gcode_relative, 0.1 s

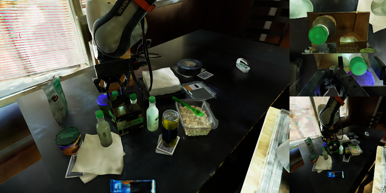R 624 132 156, 0 0 -100, 50 87 0, 52. Camera 178 490 560, 51 -62 -60, -79 -61 -4

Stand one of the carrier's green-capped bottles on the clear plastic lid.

G91 G1 X0.0 Y0.0 Z0.0 A0.0 B0.0 C0.0 S52.5
